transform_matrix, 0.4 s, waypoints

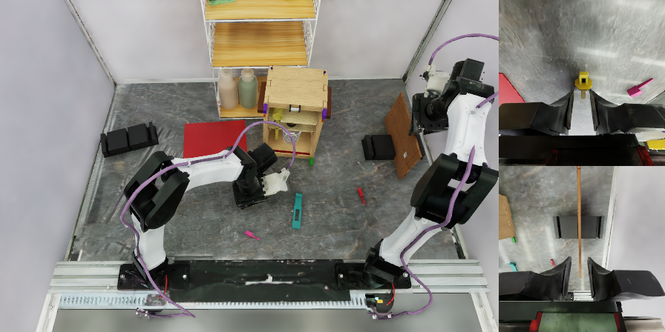R 371 -449 182, 48 1 -88, 1 -100 0, 34. L 225 55 15, 3 -14 -99, -98 -18 -1, 31. Camera -189 12 955, 50 2 -87, 0 -100 -3
right matrix: 0.880 0.009 0.476 0.371 0.007 -1.000 0.006 -0.449 0.476 -0.002 -0.880 0.182; gripper: 0.034
left matrix: 0.178 -0.983 0.033 0.225 -0.973 -0.181 -0.142 0.055 0.146 -0.007 -0.989 0.015; gripper: 0.031

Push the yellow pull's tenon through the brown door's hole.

right matrix: 0.879 0.012 0.476 0.371 0.009 -1.000 0.010 -0.449 0.476 -0.004 -0.879 0.183
left matrix: 0.163 -0.985 0.064 0.224 -0.925 -0.175 -0.338 0.051 0.344 -0.004 -0.939 0.043; gripper: 0.032
